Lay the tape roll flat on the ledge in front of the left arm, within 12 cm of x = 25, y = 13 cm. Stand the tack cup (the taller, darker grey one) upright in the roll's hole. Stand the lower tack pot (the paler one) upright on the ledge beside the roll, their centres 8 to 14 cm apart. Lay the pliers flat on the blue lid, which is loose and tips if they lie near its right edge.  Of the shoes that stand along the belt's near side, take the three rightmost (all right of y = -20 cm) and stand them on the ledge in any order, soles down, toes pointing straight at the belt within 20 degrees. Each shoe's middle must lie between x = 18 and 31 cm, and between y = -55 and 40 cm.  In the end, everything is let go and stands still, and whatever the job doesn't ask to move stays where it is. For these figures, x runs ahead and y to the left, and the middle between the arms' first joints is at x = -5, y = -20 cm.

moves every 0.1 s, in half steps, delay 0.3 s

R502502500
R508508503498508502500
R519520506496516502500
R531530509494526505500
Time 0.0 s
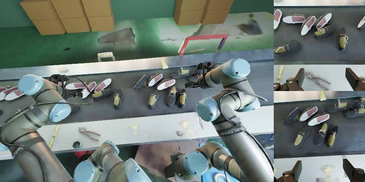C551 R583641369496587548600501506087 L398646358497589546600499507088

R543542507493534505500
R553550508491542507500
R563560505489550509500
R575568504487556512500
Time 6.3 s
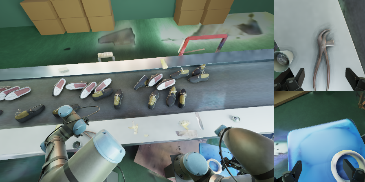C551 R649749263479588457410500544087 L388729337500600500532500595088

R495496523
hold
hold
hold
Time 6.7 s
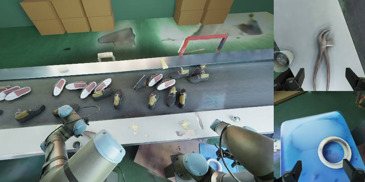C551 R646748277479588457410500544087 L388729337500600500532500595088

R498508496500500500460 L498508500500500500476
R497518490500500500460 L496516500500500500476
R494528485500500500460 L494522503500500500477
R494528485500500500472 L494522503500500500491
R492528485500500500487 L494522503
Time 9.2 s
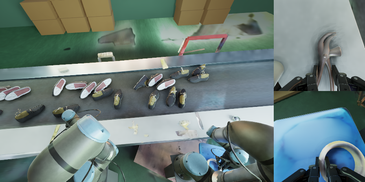C551 R643760270479588457410500544014 L386743338500600501532499595035

R502478502 L498488502
R500474500 L498480502
R502466500 L498472502
R500466500 L498472500
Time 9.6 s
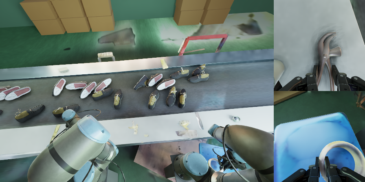C551 R643754270478588457410500544014 L386743337500600500532500595035

R502466502 L498470502
R500466502 L498470500
R502466502 L498472502
R500466500 L498472502
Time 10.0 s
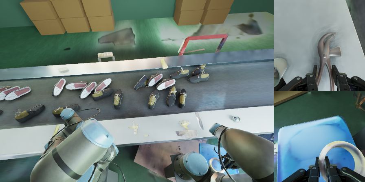C551 R643749270478588457410500544014 L386739337500600500532500595035

R502478502 L498482502
R500490500 L498490502
hold
hold
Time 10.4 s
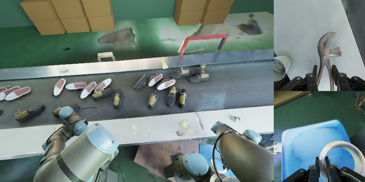C551 R643743270479588457410500544014 L386734337500600500532500595035

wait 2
L500498502
L505500506500498500490
L513500511502496500490
L522500518502492500490
L529500525500490500490
L537500528500486500490
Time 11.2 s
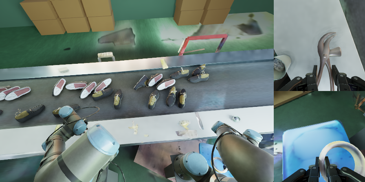C551 R643742270479588457410500544014 L386734338500600500532500595035

L544500533500486500490
L552500534500484502490
L561502539500482502490
L567502539500480502490
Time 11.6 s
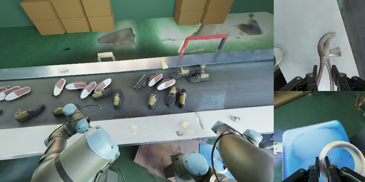C551 R643742270479588457410500544014 L392733342500600500525500597035

L575502540502478500490
L583502539502478500490
L589502536500476500490
L596502531500476500490
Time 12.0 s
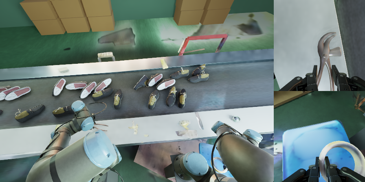C551 R643742270479588457410500544014 L402734348499600500515500599035

L602504529500474500490
L607506522502474500490
L611504520500474500490
L614504511500474500490
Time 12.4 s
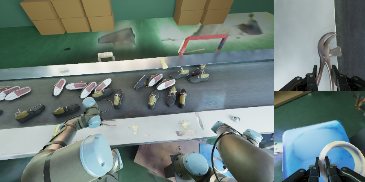C551 R643742270479588457410500544014 L420734355499600500499500600035

L616504507500474500490
L614508497502474500490
L614506493502474498490
L613508485500476498490
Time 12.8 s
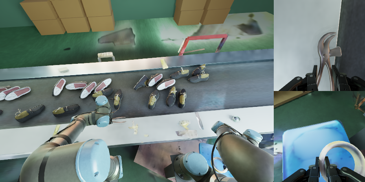C551 R643742270479588457410500544014 L440735358498600500482499598035

L609506482500476498490
L604508476500478500490
L598506475500478500490
L593506471500480500490
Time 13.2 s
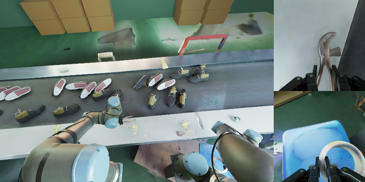C551 R643742270479588457410500544014 L458736357499600501468499595035

L583506470500482498490
L575506469500484498490
L565506472500486498490
L555504474500488500490
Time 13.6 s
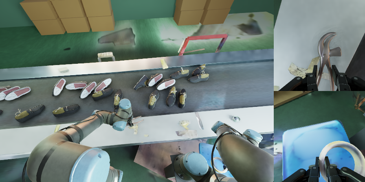C551 R643742270479588457410500544014 L478737352499600501454499589035

L544504477500490500490
L530504484500494500490
L519504490
L508502497
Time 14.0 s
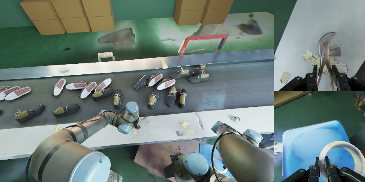C551 R643742270479588457410500544014 L489738346500600500447500585035

hold
hold
hold
hold
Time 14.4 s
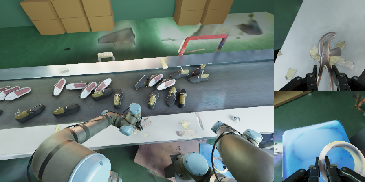C551 R643742270479588457410500544014 L493738345500600500445500584035

R500488500 L500508500
R500476500 L500516500
R502466502 L500522500
R502466502 L500520498
R502468502 L500516498
R502468502 L500512498
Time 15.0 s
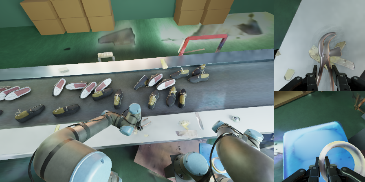C551 R643740270478588457410500544014 L493739345500600501445499584035

R502466502 L500508498
R502466502 L500504498
R502466502 L498502496498498500518
R502466502 L498502496498498500518
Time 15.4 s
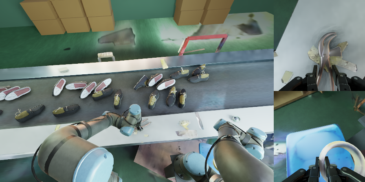C551 R643735270478588457410500544014 L493742345500600501445499584035

R502466502 L500502498498498500518
R502468502 L500500500500500500513
R502478502
R502476502 L500488500500500500536
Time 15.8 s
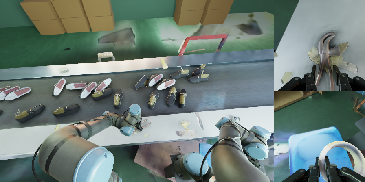C551 R643728270478588457410500544014 L493742345500600500445500583045

R502474502 L500478500500500500536
R502466502 L500470500500500500535
R502466502 L500470502500500500523
R502466502 L500468502500500500512
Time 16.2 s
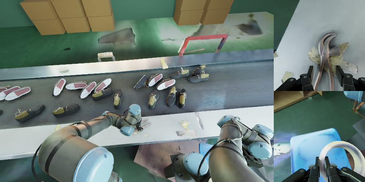C551 R643725270478588457410500544014 L493742345500600500445500583053

R502466502 L500468502
R502466502 L500468500
R502466502 L500468502
R502478502 L500478502
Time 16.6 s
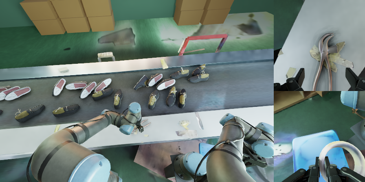C551 R643718270478588457410500544014 L492736345500600500445500583088

R500490500 L500490502
hold
hold
hold
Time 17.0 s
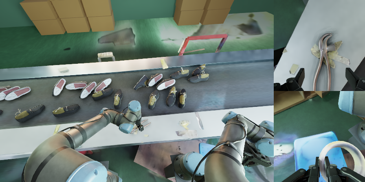C551 R643713270478588457410500544014 L493732345500600500445500583088

hold
L494498503
L477496513
L452494524
L423490533
L398488538500498500500
L374486540
L353486537500496500500
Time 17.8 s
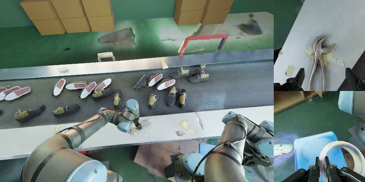C551 R643713270479588457410500544014 L487731348500600500445500583088

L336484531
L325484518500496502500
L319484502
L315486485500496502500
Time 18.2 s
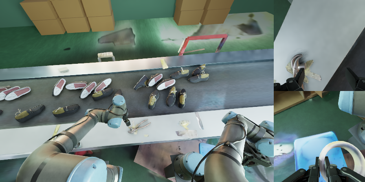C551 R643713270479588457410500544014 L464728355500600500443500582088

L317488466
L323490450500496500500
L334492434500496500500
L347494425500494498500
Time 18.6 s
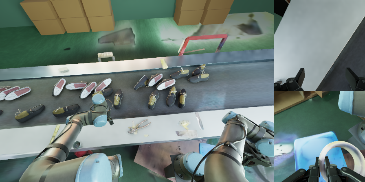C551 R643713270479588457410500544014 L431726355499600500442499581088

L364498415
L379500409
L399502407500498500500
L413502409
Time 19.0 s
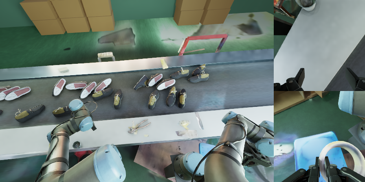C551 R643713270479588457410500544014 L401724343499600500439499580088

L430502413500496500500
L445504420
L458504430500496498500
L470506445
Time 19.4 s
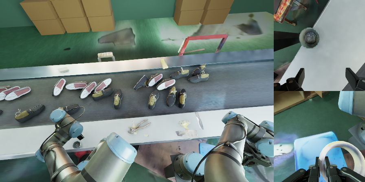C551 R643713270479588457410500544014 L384724329499600500438499579088

L479504460
L491504475
L497502488
hold
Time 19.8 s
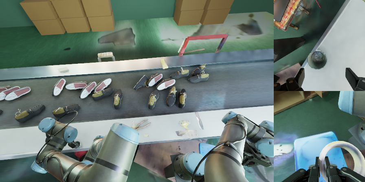C551 R643713270479588457410500544014 L375725315500600500437500578088

hold
hold
hold
R503500506
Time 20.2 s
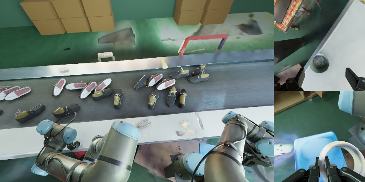C551 R643713270479588457410500544014 L374725313500600500437500578088

R507500525502500498490
R510502553504500496490
R512502585505500491490
R511504613505500491490
R506504640507500491490
R495508666509502491490
R475508688511502491490
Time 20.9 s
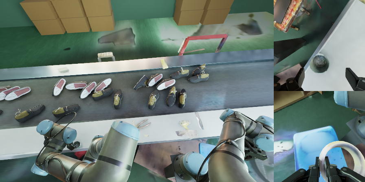C551 R645713280481589459410502544014 L374725313500600500437500578088

R451510705511502491490
R422512718511500493490
R391514726511502495490
R356516724512502499490
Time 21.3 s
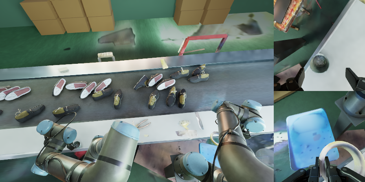C551 R642715310486592464411504545014 L374725313500600500437500578088

R319516718510502501490
R285520700508502503490
R252520677506502503490
R223522646505502506490
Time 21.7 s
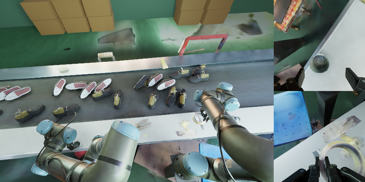C551 R622717351488595471412503547014 L374725313500600500437500578088

R314514585
R304516561501500506490
R269520542499500506490
R291516536499498506490
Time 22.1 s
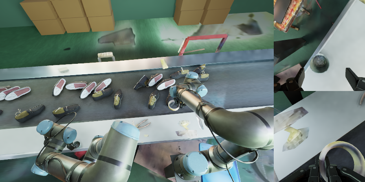C551 R578721381486596475412499548014 L374725313500600500437500578088

R294516507497498506490
R269518486495498507490
R291516483494500505490
R304518462493500505490
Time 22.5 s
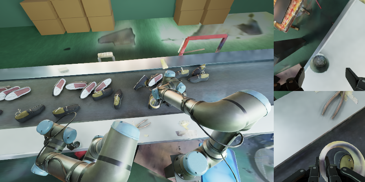C551 R542724389482595474412497547014 L374725313500600500437500578088

R292518439493500505490
R225524400489496505490
R257524385488496503490
R287522375486496502490
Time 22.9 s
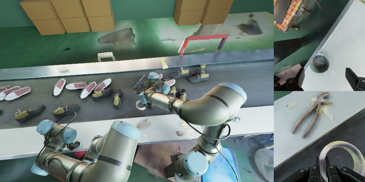C551 R505727384479593470412495547014 L374725313500600500437500578088

R319520374488498501490
R352516382488498499490
R386516396492498499490
R419510423494498499490
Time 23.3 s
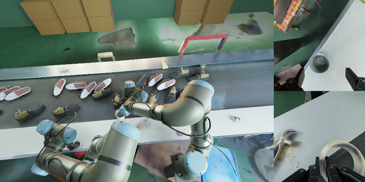C551 R466731367478591464411497546014 L374725313500600500437500578088

R452506451
R479502478
R493502493
hold
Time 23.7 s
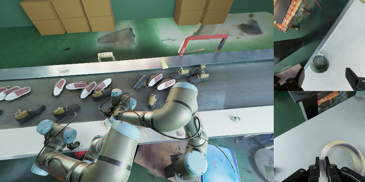C551 R443733347479588458411500545014 L374725313500600500437500578088

hold
hold
R500508500 L504510498500500500489
R500514500 L507520495500500500489
R500520500 L511528493500500500489
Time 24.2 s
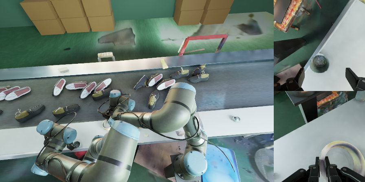C551 R440734345479588458411500545014 L374725313500600500437500578088

R500520500 L509528493
R500520500 L507528493
R502520500 L507528495
R502518500 L506528497
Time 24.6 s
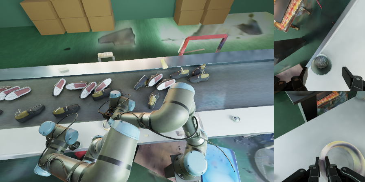C551 R440736345479588458411500545014 L375729312500600500437500578076

R502516500 L504528498
R500512500 L500524498
R500510500 L500520498
R502506500 L498512500
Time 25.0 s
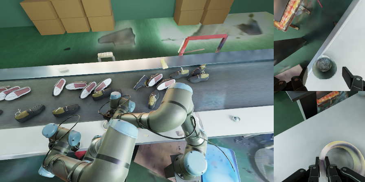C551 R440739345479588458411500545014 L377734311500600500437500578076

L500506500
R502500500498500500526 L500500500500500500460
R500498500498500500526 L500498500500500500460
R500500500498498500526 L500496500500500500460
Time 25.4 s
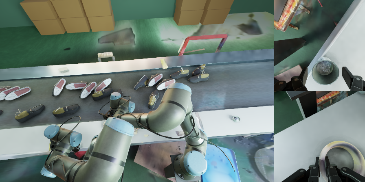C551 R440741345479588458411500545014 L377737311500600500437500578076

R500500500500498500517 L498496500500500500460
R503490506500500500505 L498494500500500500460
R505480509 L498494500500500500460
R503480510 L500496500500500500460
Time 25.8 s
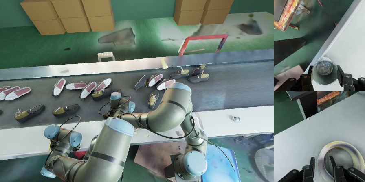C551 R440741345479588457410500544037 L377737311500600500437500578052

R503480510 L498488500
R503478510 L498480500
R506470513 L498472500
R506470513 L498472500
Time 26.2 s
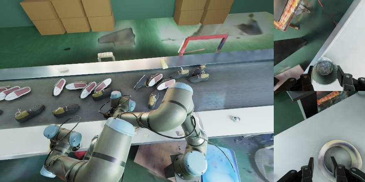C551 R441739346479588457411501545040 L377736311501600500437500578052

R506470515500500502540 L498472500
R506470515500500502540 L498472500
R506470515500498502540 L498472500
R506470513500498500535 L498470500
